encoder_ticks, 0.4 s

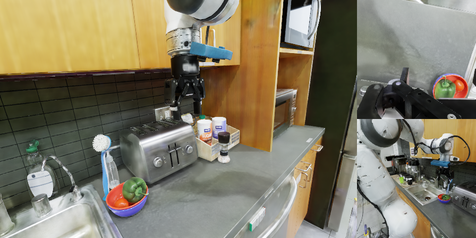R joints 5 -19 6 -129 5 108 1, 431 103 321, -5 4 -100, -12 99 4, 86. Camera 106 415 438, 74 -62 -26, -66 -75 -7
2110,1830,2117,585,2100,3272,2065,86

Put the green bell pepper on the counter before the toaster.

2118,1918,2162,609,2065,3372,2143,86
